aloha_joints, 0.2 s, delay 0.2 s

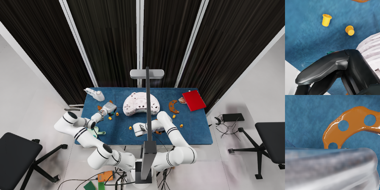R joints 95 -116 29 -74 63 107 -32, 295 -128 42, 6 21 -98, 61 -78 -13, 37, tips -15 92 121, -29 123 142, -35 81 101, -52 80 94, -58 82 63. L joints -49 -54 0 -102 66 37 18, 413 259 130, -10 -22 -97, 87 -49 2, 17, tips 8 94 118, 24 110 143, 29 81 92, 42 77 76, 60 72 74. Camera -174 23 1278, 56 -1 -83, 1 -100 2
[-0.862, -0.936, 0.007, -1.780, 1.145, 0.650, 0.307, 0.17, 0.008, 0.094, 0.118, 0.024, 0.110, 0.143, 0.029, 0.081, 0.092, 0.042, 0.077, 0.076, 0.060, 0.072, 0.074, 1.667, -2.021, 0.514, -1.296, 1.103, 1.869, -0.552, 0.37, -0.015, 0.092, 0.121, -0.029, 0.123, 0.142, -0.035, 0.081, 0.101, -0.052, 0.080, 0.094, -0.058, 0.082, 0.063]

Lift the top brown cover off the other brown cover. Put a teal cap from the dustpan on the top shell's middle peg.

[-1.012, -0.978, -0.016, -1.767, 0.964, 0.594, 0.400, 0.00, 0.008, 0.094, 0.118, 0.024, 0.110, 0.143, 0.029, 0.081, 0.092, 0.042, 0.077, 0.076, 0.060, 0.072, 0.074, 1.755, -2.066, 0.498, -1.201, 1.186, 1.828, -0.537, 0.15, -0.015, 0.092, 0.121, -0.029, 0.123, 0.142, -0.035, 0.081, 0.101, -0.052, 0.080, 0.094, -0.058, 0.082, 0.063]
